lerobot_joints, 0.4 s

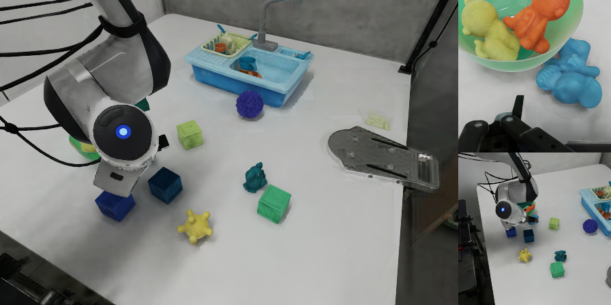R joints -8 38 3 -127 107 147 18, 531 23 66, 42 50 -76, 80 -60 5, 87. Camera 214 -369 556, 63 29 -72, 43 -90 1
{"j1.pos": -8.2, "j2.pos": 38.4, "j3.pos": 2.6, "j4.pos": -127.4, "j5.pos": 107.2, "j6.pos": 146.8, "j7.pos": 17.9, "grip.pos": 99}

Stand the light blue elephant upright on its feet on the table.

{"j1.pos": -8.1, "j2.pos": 39.1, "j3.pos": 2.8, "j4.pos": -126.5, "j5.pos": 108.9, "j6.pos": 147.8, "j7.pos": 17.0, "grip.pos": 99}
